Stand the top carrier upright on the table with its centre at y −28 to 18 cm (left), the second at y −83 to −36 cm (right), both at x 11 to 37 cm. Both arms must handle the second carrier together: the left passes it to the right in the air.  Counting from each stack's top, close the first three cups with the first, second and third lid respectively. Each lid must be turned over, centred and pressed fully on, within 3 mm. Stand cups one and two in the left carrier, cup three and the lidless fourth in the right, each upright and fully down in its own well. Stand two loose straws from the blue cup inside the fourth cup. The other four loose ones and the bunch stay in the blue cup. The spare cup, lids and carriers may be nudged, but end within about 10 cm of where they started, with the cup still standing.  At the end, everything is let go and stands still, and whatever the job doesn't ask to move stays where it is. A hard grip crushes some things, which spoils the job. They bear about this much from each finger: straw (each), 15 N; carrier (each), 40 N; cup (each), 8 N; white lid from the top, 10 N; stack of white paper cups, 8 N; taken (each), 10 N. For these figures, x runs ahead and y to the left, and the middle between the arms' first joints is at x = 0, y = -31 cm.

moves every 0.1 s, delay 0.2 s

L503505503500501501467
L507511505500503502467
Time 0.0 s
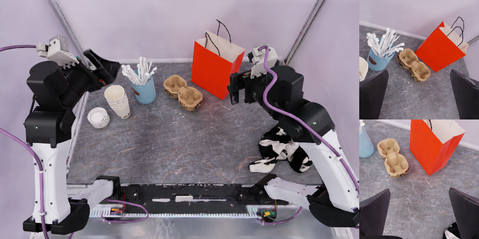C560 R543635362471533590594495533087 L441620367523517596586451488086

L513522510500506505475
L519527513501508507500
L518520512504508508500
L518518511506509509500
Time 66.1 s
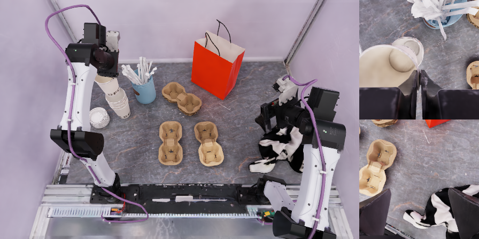C560 R568663350459557572587499550085 L432663396503581559599505488005

hold
hold
L501498500
L500498500
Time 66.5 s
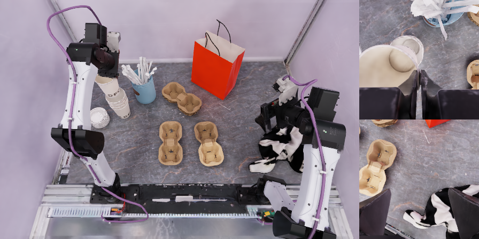C560 R568663350459557572587499550085 L432664396503582557599505488005

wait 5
L506496496500502500500
L512494493500503500500
L524495485501506500500
L535498478500509501500
L532500476500508500500
L531502475502508500500
L529507476502506500500
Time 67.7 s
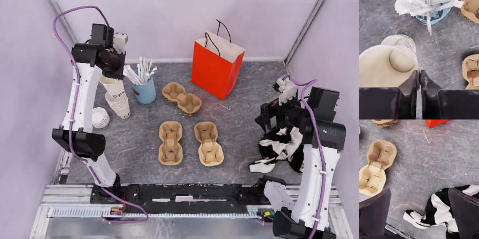C560 R568663350459557572587499550085 L439664393507582556598505480005

L530512478503506500500
L534514480503507499500
L534516483504506499500
L531516485504505498500
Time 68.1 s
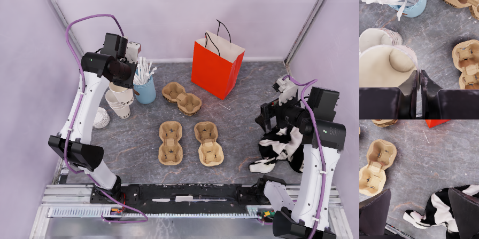C560 R568663350459557572587499550085 L449667384512583555595506470005

L532517485505506498500
L533518485505506498500
L530516486505505498500
L532517486505505498500
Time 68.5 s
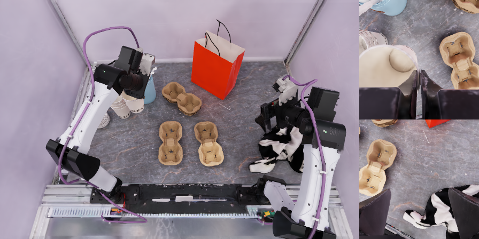C560 R568663350459557572587499550085 L460673377517583553592506461005

L531519486505505498500
L529519486504504498500
L530520485504504498500
L531520486504504498500
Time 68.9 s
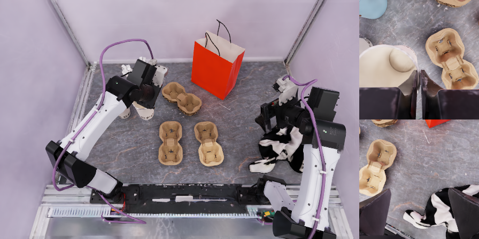C560 R568663350459557572587499550085 L470679371522582553588507452005

L529520486504504498500
L530521485504505497500
L529520486504504497500
L528518487504504497500
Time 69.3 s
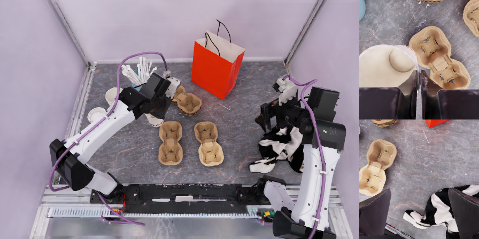C560 R568663350459557572587499550085 L480687365526582551583508445005

L521512492504502497500
L516511495503501497500
L512513496503500498500
L511515495
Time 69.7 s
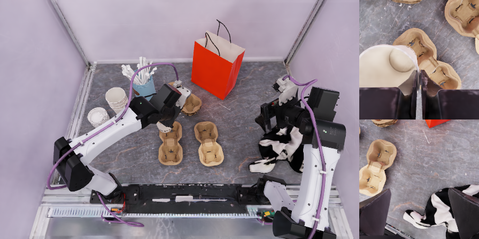C560 R568663350459557572587499550085 L488691360531581551579508439005

L510515495501500500500
L509513497
L507513498501499500500
L505515498
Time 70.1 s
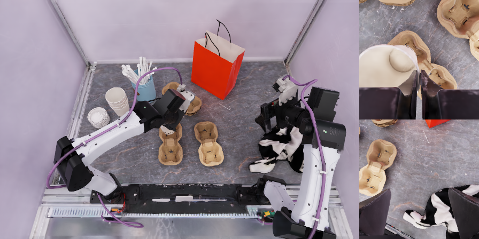C560 R568663350459557572587499550085 L491694358533579551578508438005

L504518498
L503519498500499501500
L503518499
L501517499
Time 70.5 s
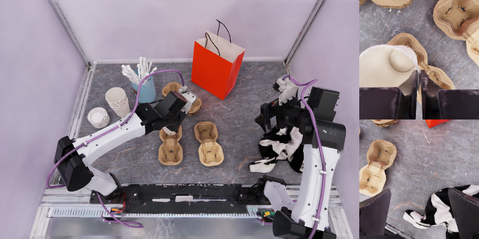C560 R568663350459557572587499550085 L493695358534579552577508437005

L501513500
L500512500
L500511500
L499512500
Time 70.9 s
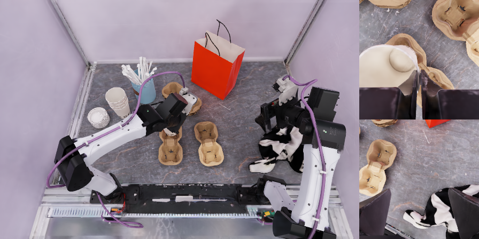C560 R568663350459557572587499550085 L493696358535578552577507437005

L499512499
L499510499
L500506500
L500502501
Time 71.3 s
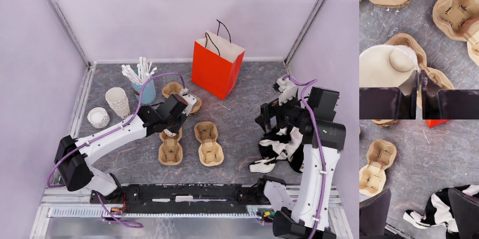C560 R568663350459557572587499550085 L493698357534579552578508437005

hold
hold
hold
hold
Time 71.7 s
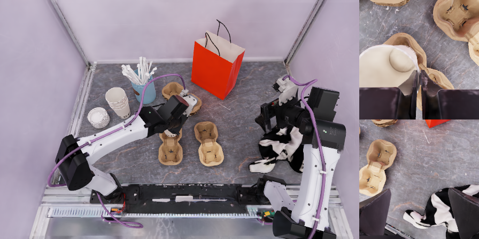C560 R568663350459557572587499550085 L493699358533579552578508438005

L499502501
L498504502
L497509504
L497514505
L498516505
L499516506
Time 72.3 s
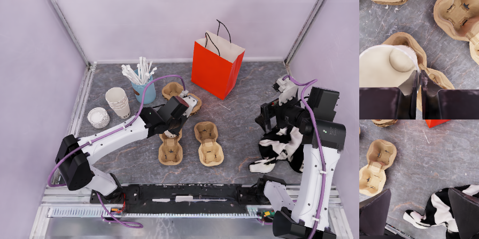C560 R568663350459557572587499550085 L493701357533579552578508438005

L501512505
L501510505
L501508504
L501509504
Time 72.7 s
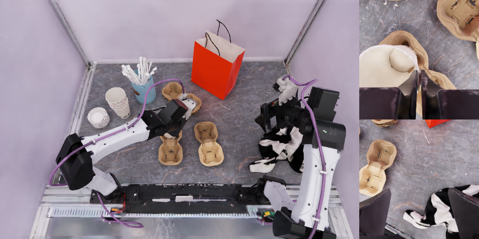C560 R568663350459557572587499550085 L492706358532579552579508439005

L501507503
L501507503
L501506503
L500505503
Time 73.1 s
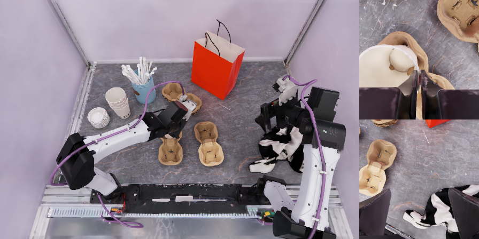C560 R568663350459557572587499550085 L493709358532579552579508439005

L500504502
L499502502
L499502502
L499502501
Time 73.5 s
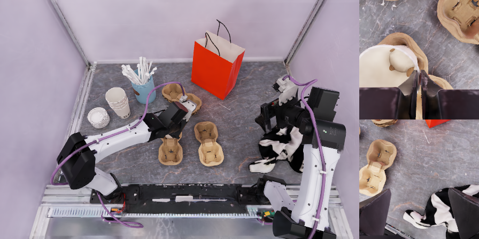C560 R568663350459557572587499550085 L493710359533579553579508439005

L499502501
hold
hold
hold
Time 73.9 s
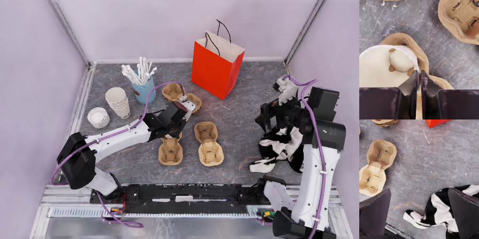C560 R568663350459557572587499550085 L493710359533579552579508439005

hold
hold
hold
hold
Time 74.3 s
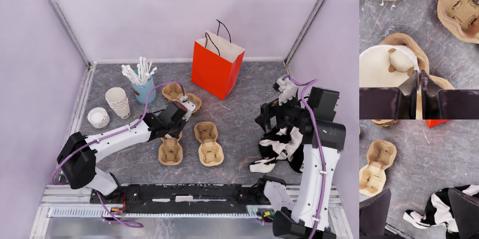C560 R568663350459557572587499550085 L493710359533579552578508438005

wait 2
L500500498
L500499497
L500499496
L500499495
L500498495
L500498495
L500497496
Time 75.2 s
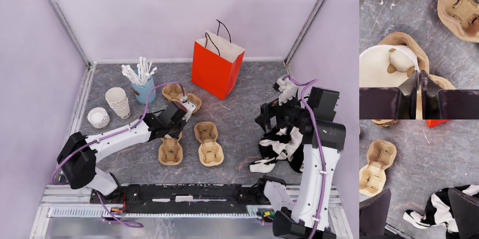C560 R568663350459557572587499550085 L492711359533579551578508437005

L500497496
L500497496
L500497496
L500497496
L499497497
L499497498
L499497499
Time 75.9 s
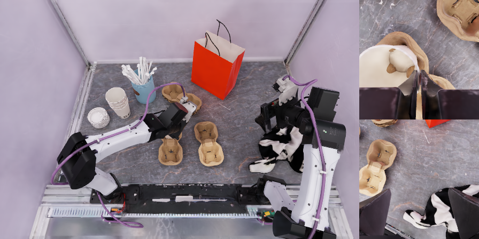C560 R568663350459557572587499550085 L493711358533579552577509437005

L499498500
hold
hold
hold
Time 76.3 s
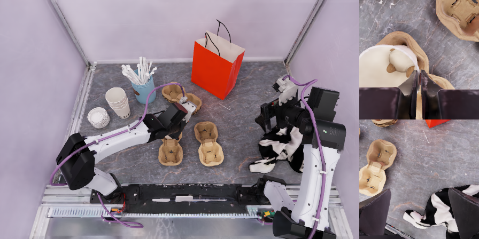C560 R568663350459557572587499550085 L493710358533579552578508438005

L499499500499500500516
L500499500499500500516
L500499501499500500513
L501498501
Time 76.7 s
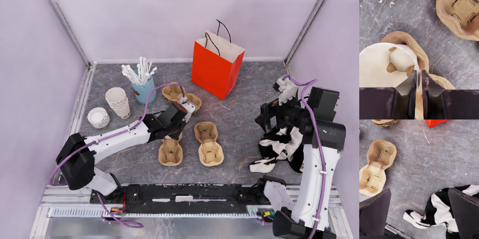C560 R568663350459557572587499550085 L492711357533579551578508438013

L502498502
L503498501
L503498501
L503498501
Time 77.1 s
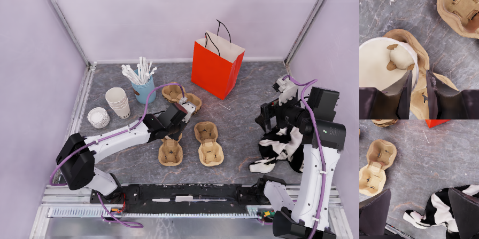C560 R568663350459557572587499550085 L492711357532580551578508438020

L503497501
L503498501
L502499501
hold
hold
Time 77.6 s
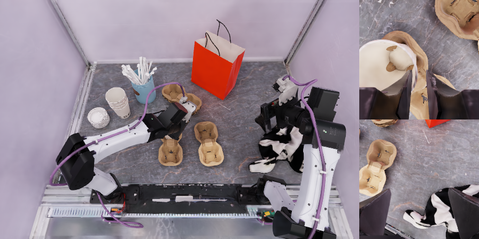C560 R568663350459557572587499550085 L493710357533579551578508438020

hold
L500496500
L500491500
L500479500
L499470499
L495469500
L491472499
